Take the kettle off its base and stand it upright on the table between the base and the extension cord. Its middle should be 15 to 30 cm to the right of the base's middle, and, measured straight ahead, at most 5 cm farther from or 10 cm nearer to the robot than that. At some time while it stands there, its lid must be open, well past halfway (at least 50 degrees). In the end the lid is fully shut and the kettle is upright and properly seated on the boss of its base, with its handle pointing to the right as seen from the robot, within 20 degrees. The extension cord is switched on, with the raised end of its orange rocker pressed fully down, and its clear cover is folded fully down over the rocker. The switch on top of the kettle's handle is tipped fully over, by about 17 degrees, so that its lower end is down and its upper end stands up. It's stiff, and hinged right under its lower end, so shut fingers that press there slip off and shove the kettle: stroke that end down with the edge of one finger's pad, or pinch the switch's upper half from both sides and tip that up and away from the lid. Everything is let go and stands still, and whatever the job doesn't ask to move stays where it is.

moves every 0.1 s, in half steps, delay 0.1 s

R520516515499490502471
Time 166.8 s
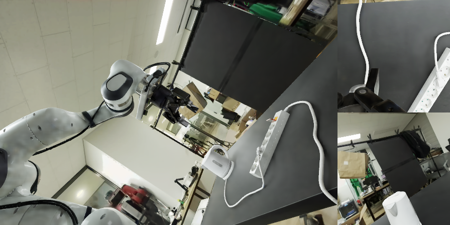C490 R549497389489599503463493593088e440402374

R538534532498480504471
R559548546496470505475
R557540539497476503485
R565542540498474504494
R571542542498472504500
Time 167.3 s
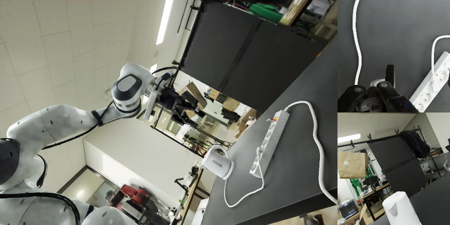C490 R552503394487599500453494588059e447402377

R579544548498468504500
R565534540498476504500
R570538544498474504500
R574540546498472504500
R579544553500466504500
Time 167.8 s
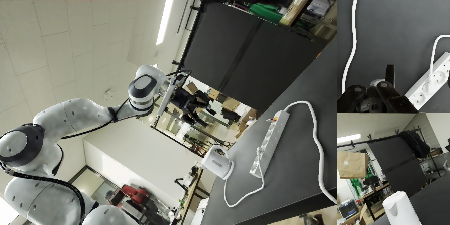C490 R561511401484599495439494579059e461403383

R566534543501474503500
R569538546501474503500
R573542548499472502500
R579546553498468504500
R566536544501476503500
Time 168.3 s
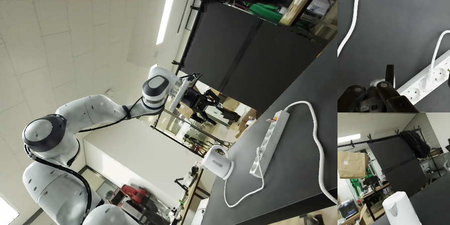C490 R570519408482598491426493567059e473407390

R569540546500474504500
R573542548500472504500
R579546553500468504500
R564536544500476504500
R564542544498474504500
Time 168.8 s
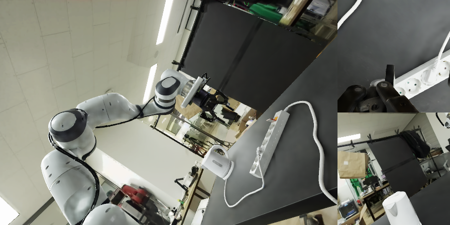C490 R580527416482597486416492554059e485414397

R566544544498472505500
R571550547498468505500
R573558548498468505500
R572566545495468507500
R571568542495468507500
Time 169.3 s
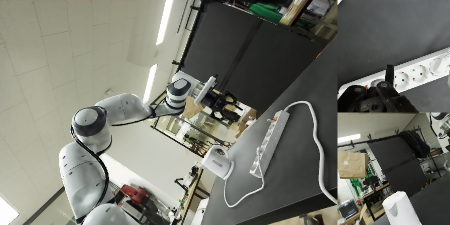C490 R590537424482597483408490539059e496423404

R569570542493470506500
R567570541495470507500
R563568536495472507500
R551548527495480507500
R544542519496484505500
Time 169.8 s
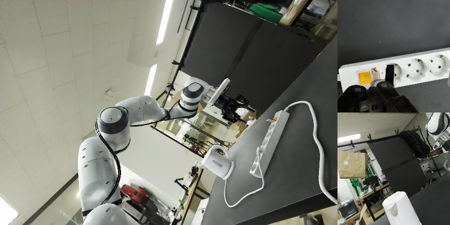C490 R599551432483596478403488523059e506436410

R538534517496486505500
R535530515497486503500
R529526513497488503500
R526520511497490503500
R522514510497492503500
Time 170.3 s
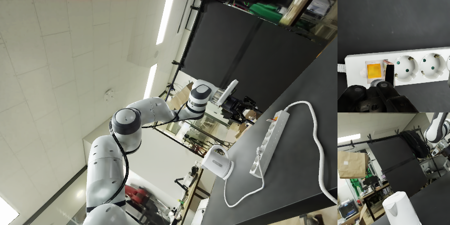C490 R604559435484596476402487516059e512446412

R520510509498492504500
R518508508499492502500
R518510508499492502500
R517510505499494502500
R515506505
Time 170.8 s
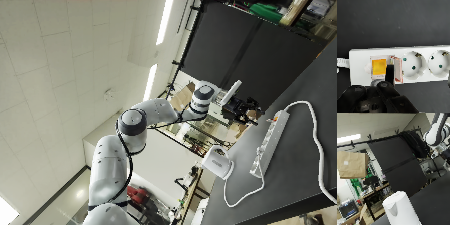C490 R606563436484595475402487513059e513450414

R512500503
R511496500
R509492500
R507490499
R507490499
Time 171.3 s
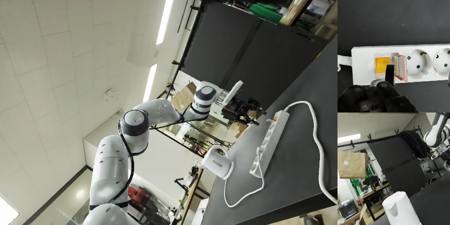C490 R607564437484595475402487512059e514452414

R504494500
R504498500
hold
hold
hold
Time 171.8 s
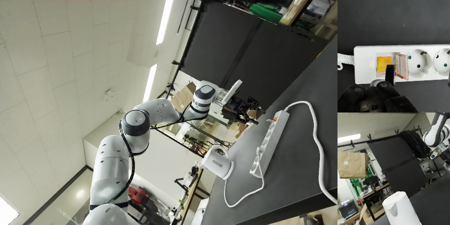C490 R607563437484595474402486511059e515453414

hold
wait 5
R499514497
R498526495
R498536495
R500532496
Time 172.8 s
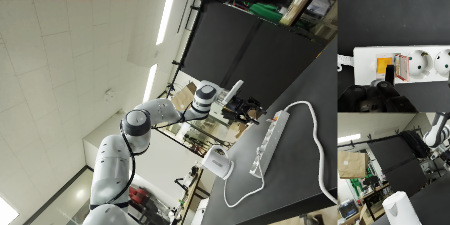C490 R607565436483595474402485511059e515454414

R503532497
R508528497500498496500
R510526498
R512526499
R511528500
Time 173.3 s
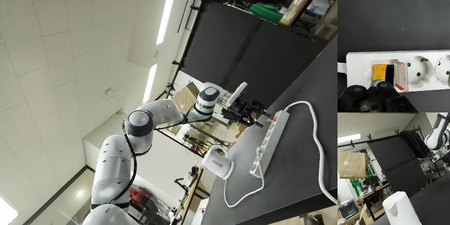C490 R606569435481594473402484511059e516456414

R511528500
R513524501
R513518501
R513512501
R513510501
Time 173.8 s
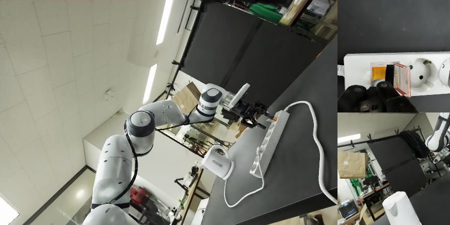C490 R605572435481594472402484511059e516457414

R514508502
R513508501
R511508500
R504506500
hold
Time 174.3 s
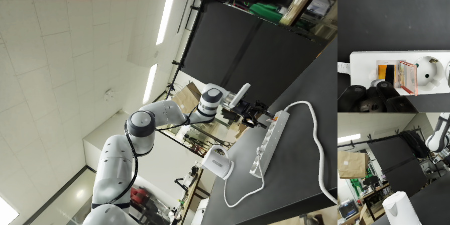C490 R607573436484595473402486510059e516457414

hold
hold
hold
R496498498
R496498498
R496498498
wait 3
R498496499
R498496499
R498496499
R498496499
R498496499
hold
hold
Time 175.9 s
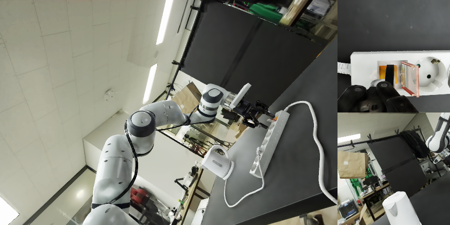C490 R607573436484595474401486510059e517458414

hold
hold
R500506500
R500514500
R502518501
R502522501
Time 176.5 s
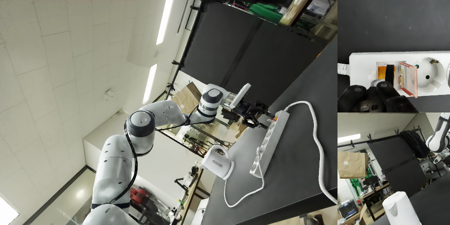C490 R607574435484595473401486510059e516457414

R503530503
R504536506
R504540506
R506534507
R506536507
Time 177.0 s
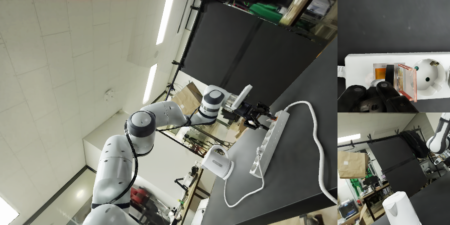C490 R606575435484595473401486511059e516458414

R505542509
R505548509
R504554511
R504556511
R504556511
R504556511
R504556511
R504556511
R504556511
R504556511
R504556511
R504556511
R505562513
R505568513
R506572516
R508578517
R509582519
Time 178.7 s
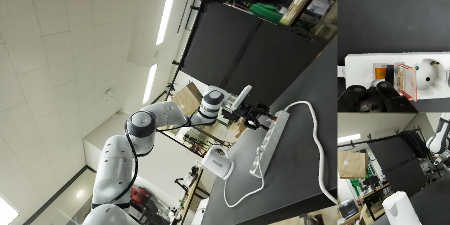C490 R606576436484595472401487511059e516458415

R509586519
R507586514
R506584511
R503584508
R503584508
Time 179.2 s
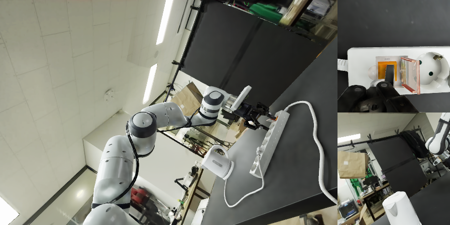C490 R607576437486595472401488511060e516458415

R501584507
R501584507
R501584507
R501584507
R503544503
R504504500
R514484493509500500500
R525464489518498495500
R542464488526496485500
R551470490535494480500
R549484493538494479500
R542496499537494481500
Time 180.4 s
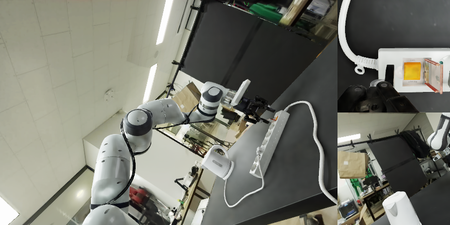C490 R616571434498598483400499509060e516454411

R524502504526496490500
R523508508524496491500
R520512513523496493500
R518510514520494494500
R513514510516496498500
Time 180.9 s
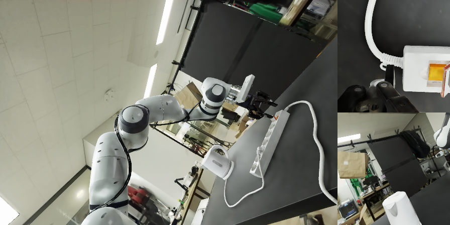C490 R621572434506600493401507508060e517451407

R511516509513496501500
R509518510510496502500
R510524513510496502500
R510524513510496502500
R510530511510496502500
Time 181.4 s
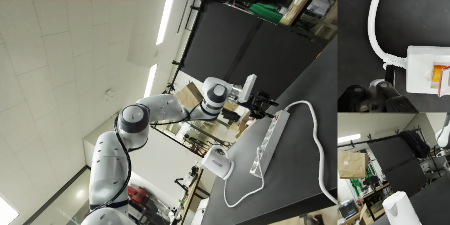C490 R622573433507600495401507508060e517451406

R510532511510498502500
R513530510510498502500
R513526510508498501500
R513522510508496501500
R512520512508496501500
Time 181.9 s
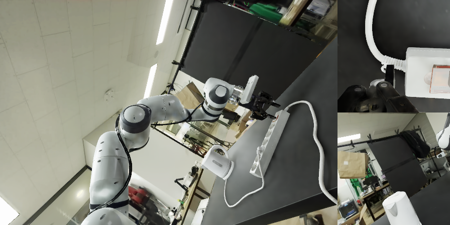C490 R622575433507600495401507508060e518452406

R512520512508496501500
R512520512508498501500
R513520510508498501500
R513520510506498501500
R511518509
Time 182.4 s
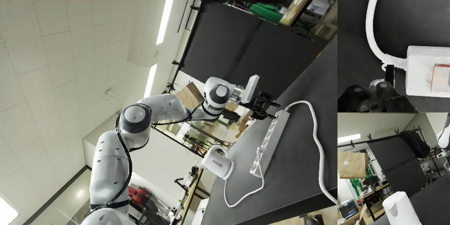C490 R622575434507600498400507507060e518452405

R508518506
R507518505
R505518504
R505518504
R502472510
R501426513
R491394531505502502480
R478368545509502504480
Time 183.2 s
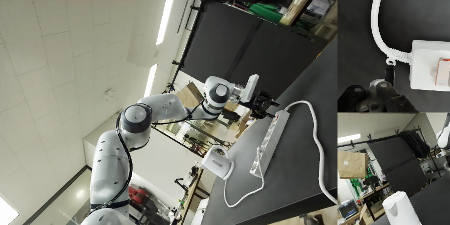C490 R624573436508600499401508506058e518452405

R458378560512502507483
R441400568514502508493
R432428564514502508500
R426452563515504511500
R427462566516504509500
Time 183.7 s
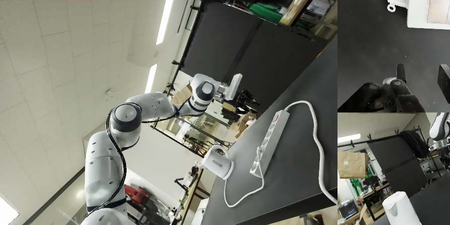C490 R622556449508599509401508507039e514444405

R427464571516504507500
R442468553513504506500
R443468554514504504500
R444468556515506505500
R440466567518506504500
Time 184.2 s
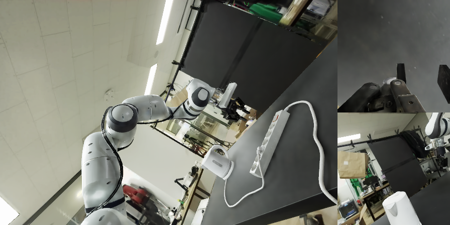C490 R613553464505598521400503508039e511440405

R447468551514506504500
R446470553514504504500
R446470557514504504500
R441470568518504504500
R449474552514504504500
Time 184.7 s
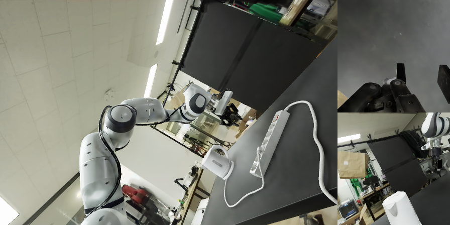C490 R607551477504595531401501510039e509438406

R448476553514504504500
R449476556514504504500
R446476568516504503500
R453478551512502503500
R452482553513500501500
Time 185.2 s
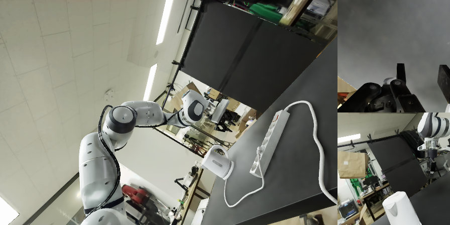C490 R600549491504591541401499512039e508437407

R454486559514502502500
R451488570518502504500
R459492554514500502500
R461498559514498502500
R463502564514500502500
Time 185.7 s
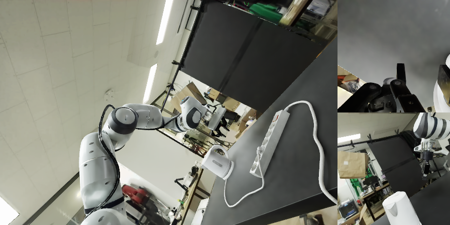C490 R593547505504586551401496514039e508438409

R460504576519500502500
R466502562514500502500
R468504567514498502500
R471506570516498503500
R471506581519498502500
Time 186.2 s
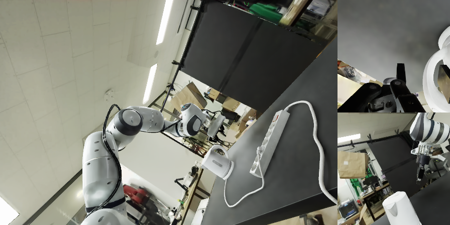C490 R587548517503581559401493515039e509441411

R477504571517498501500
R482506566515500500500
R486506557513500501500
R487504553513498501500
R487502549511498500500
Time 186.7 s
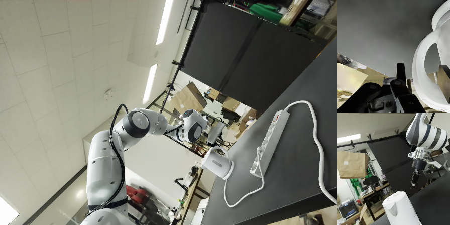C490 R583549528503576565402491515039e511445413

R490502543509498500500
R490500537507498499500
R492500534507498499500
R491500531506496501500
R491500531506496501500
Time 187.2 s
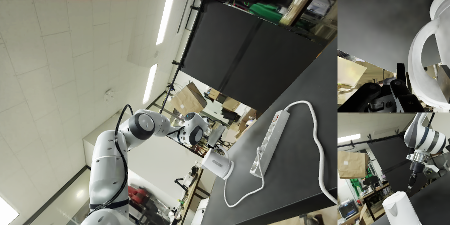C490 R582550533504573569402490515039e513449414

R489500530504496500500
R490500526
R491500520
R493498516
R494498515
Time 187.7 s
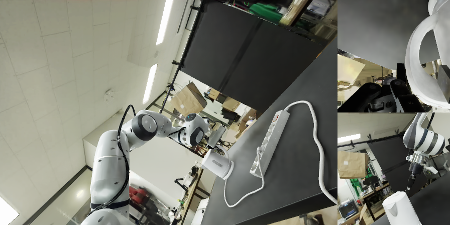C490 R581550536503571570402489515039e513451415

R494498515
R492498514
R493498512
R494500508
hold
hold
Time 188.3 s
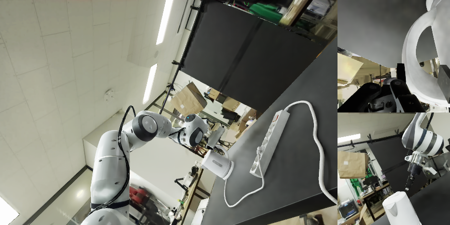C490 R580550538503571571401490514039e513451415

R502502496
R502502496
R502502496
R500502496
hold
hold
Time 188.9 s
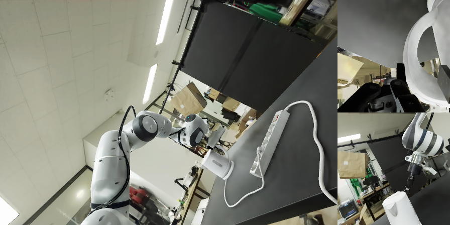C490 R581550538503571571401490514039e513451416

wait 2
R499510508507502499500
R501522518513504499500
R503532528521506498500
R509536535526506496500
R515534535521506496500
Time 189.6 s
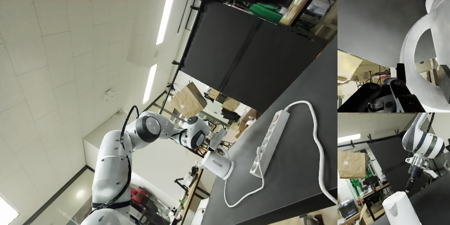C490 R579553540503568573401490513039e514455416

R521528536516506498500
R523512528512506499500
R519504530510506498500
R515500531508506497500
R512502532505504498500
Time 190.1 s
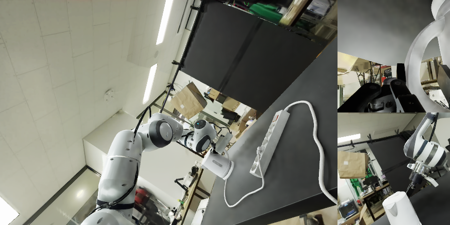C490 R580560544504563577402489514039e518464416

R511502525503504497500
R512504523503504497500
R513506519
R513508519
R513510519
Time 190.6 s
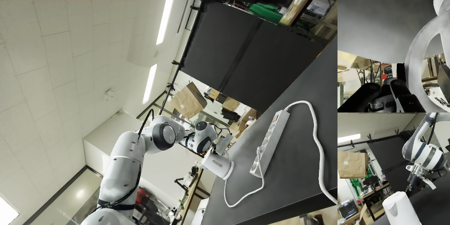C490 R580561548504562578402489514039e517467418

R512508516
R510506511
R509504509
R508502506
R507500505
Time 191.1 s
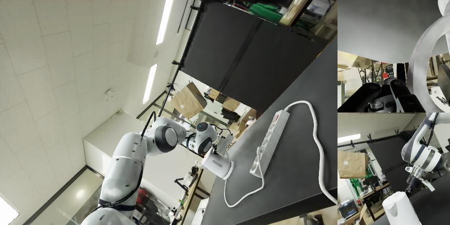C490 R581562550505561579402489515039e517470420

R507500503
R505500502
R504500502
hold
hold
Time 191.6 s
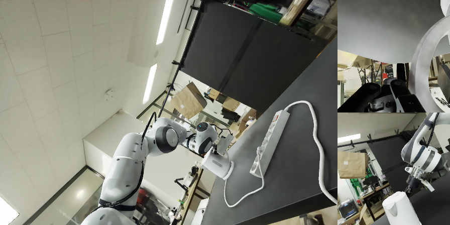C490 R582562550505562579402490514039e517470420

hold
hold
hold
hold
hold
R500498500500500500460
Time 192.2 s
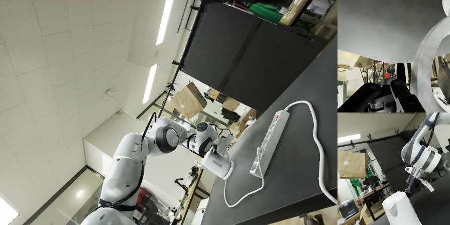C490 R582562550506562578402490515039e517471420

R500498500500500500460
R500498500500500500464
R500498500500500500473
R498500499500500500476
R498500499500500500476
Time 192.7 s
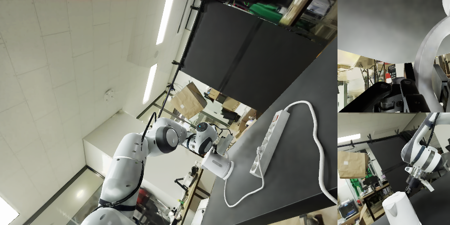C490 R582562550506562578402490516024e517470421

R498500499500500500476
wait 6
R497488501
R496476500
R496456498
R497440497
R500424491
R499412487
R504424456500508504490
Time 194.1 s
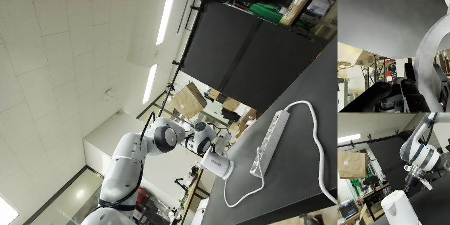C490 R582558551507561579402491516023e517468420

R510444423499516506490
R507462424499516508490
R507474411499518508490
R505478406499520506490
R502476416500518504490
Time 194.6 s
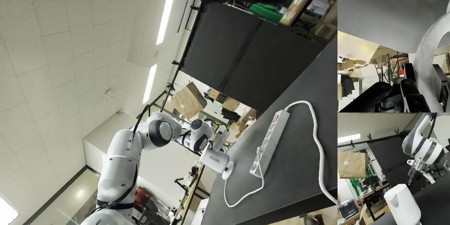C490 R587553542515561578404491525023e518462413

R503474409500518504490
R505474404501520503490
R504474412501518503490
R505476410501518503490
R507480409501518503490
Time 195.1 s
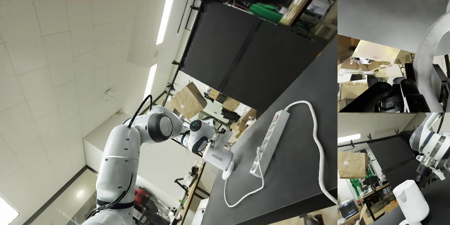C490 R590553526526562574408491539023e522460402

R505482419503518503490
R509484416503518503490
R509486414505520504490
R510488423503518503490
R513488421504518502490
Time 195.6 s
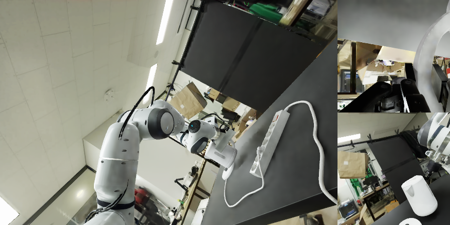C490 R593553510536563569415492551023e524460390

R514490419504520502490
R510488432505516502490
R509498436507516503490
R510506439507516503490
R506504457507512503490
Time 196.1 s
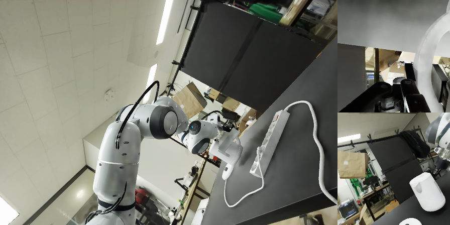C490 R597555496544563564421493561023e525463381

R502516470507510503490
R502520481507508503490e504522480
R500518489507508503490e504518486
R500522491507506503490
R500522489505504504490
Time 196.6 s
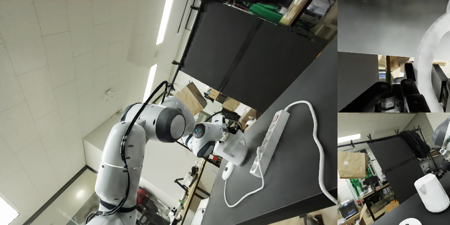C490 R598560490548562562425493565023e526468377

R500518489505504504490
R503514493505502504490
R505512493
R504512495e500498500
R504516495e500498504
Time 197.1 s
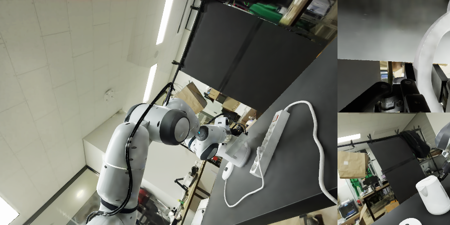C490 R598564489548562562426491566023e527472376

R502522495
R500520496
R498518499
R496516498
R496516498
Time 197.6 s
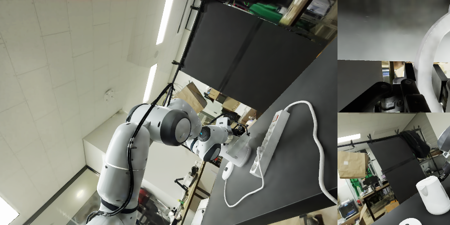C490 R598565489549561563426490567023e527473376

R496516498
R496516498
R496516498
R496514498
R496514498
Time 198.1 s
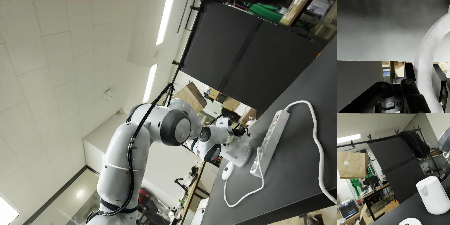C490 R598565489549560563427489567023e527473376

R496512498
R496512498
R496512498496496500517
R496512498496496500517
R496512498496496500517
